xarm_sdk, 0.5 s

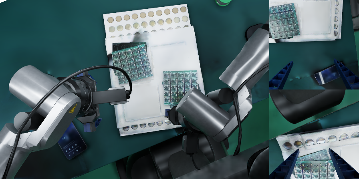R 159 -33 35, -1 1 -100, 37 93 0, 72. L 293 201 134, -5 -20 -98, -97 24 0, 101. Camera 221 106 877, 8 -3 -100, -38 -93 -1
right.set_servo_cartesian([158.6, -32.9, 35.3, 179.9, -0.5, 158.3])
right.set_gripper_position(605)
left.set_servo_cartesian([293.4, 201.3, 134.3, 180.0, -11.8, -103.8])
left.set_gripper_position(850)

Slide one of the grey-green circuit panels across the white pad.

right.set_servo_cartesian([185.4, -45.1, 35.0, 179.8, 0.3, 159.5])
right.set_gripper_position(609)
left.set_servo_cartesian([292.9, 200.7, 134.6, 180.0, -11.9, -103.8])
